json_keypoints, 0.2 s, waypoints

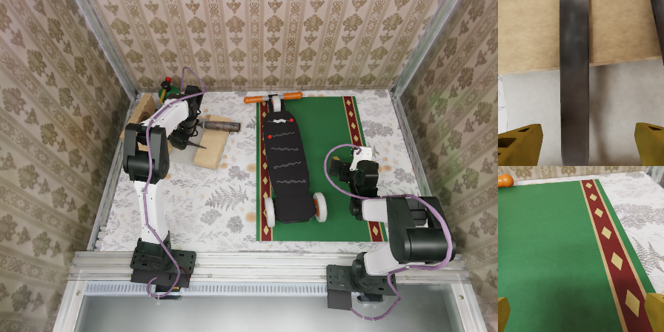R 377 -287 82, 90 -2 -43, -2 -100 -1, 93. L 443 329 63, 14 36 -92, 97 -22 7, 63. Camera -149 -9 938, 48 7 -87, 10 -99 -3
{"right": {"points": [268.6, -285.2, 133.5, 378.0, -230.5, 82.2, 375.6, -343.5, 81.2]}, "left": {"points": [425.8, 286.6, 173.6, 483.2, 320.3, 65.5, 402.4, 338.2, 60.0]}}

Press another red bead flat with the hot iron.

{"right": {"points": [268.5, -285.2, 133.4, 378.1, -230.6, 82.3, 375.6, -343.6, 81.1]}, "left": {"points": [432.1, 252.1, 224.2, 507.9, 270.5, 123.5, 426.7, 284.0, 101.0]}}
